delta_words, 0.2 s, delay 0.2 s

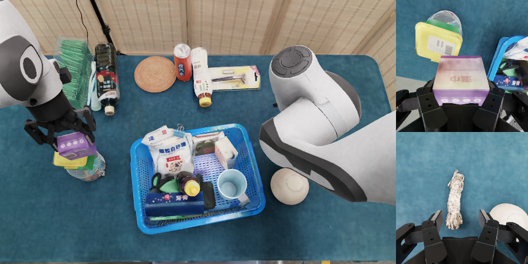R 285 691 307, 38 92 4, 12 0 -99, 55. L -295 615 223, 11 93 -36, 96 -1 27, 64. Camera 854, 0 92 38, 100 0 0

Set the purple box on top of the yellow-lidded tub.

R right 0 tipaway 0 open 1 L left 51 down 18 away 8 tipnear 4 tipright 1
